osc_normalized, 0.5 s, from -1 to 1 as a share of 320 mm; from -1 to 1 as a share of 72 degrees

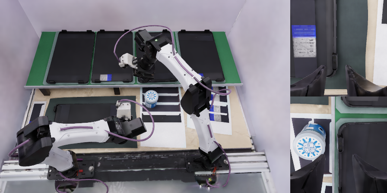R 388 -37 161, 6 35 -93, 100 1 7, 40. L 153 69 67, 61 -2 -79, -2 -100 1, 29. Camera -180 19 963, 49 -6 -87, -6 -100 3

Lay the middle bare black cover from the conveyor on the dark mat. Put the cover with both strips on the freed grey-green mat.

[0.015, 0.006, -0.077, -0.020, 0.034, 0.002, 0.11, 0.001, -0.001, -0.077, 0.000, 0.000, 0.000, 0.37]
